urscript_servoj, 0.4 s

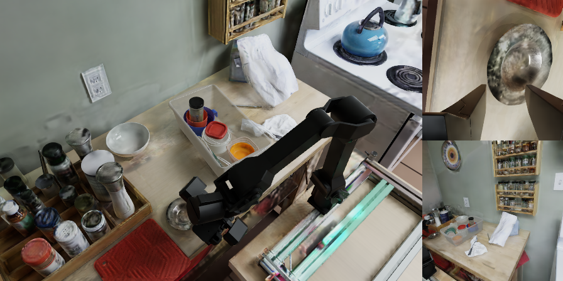R joints 74 96 61 -36 24 -35, 165 319 70, 47 16 -87, 84 22 50, 31. Camera -147 556 815, 50 -43 -75, -64 -77 0
servoj([1.2919, 1.6838, 1.0596, -0.6321, 0.4202, -0.6118])
rq_move(165)

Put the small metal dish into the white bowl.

servoj([1.2582, 1.7462, 1.0263, -0.5250, 0.4069, -0.6105])
rq_move(161)
